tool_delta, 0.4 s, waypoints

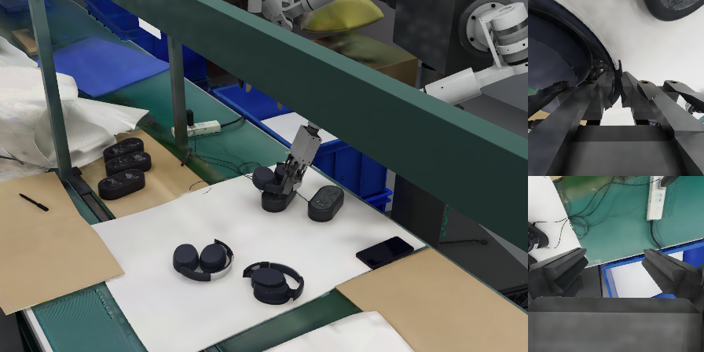R -44 884 2274, -5 100 -3, -30 1 96, 74. L 69 1094 1802, -38 91 -13, 32 0 -95, 9. Camera 1188, 0 50 86, 100 0 0

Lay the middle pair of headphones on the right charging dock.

R499499502500500500500 L502507516500500499491
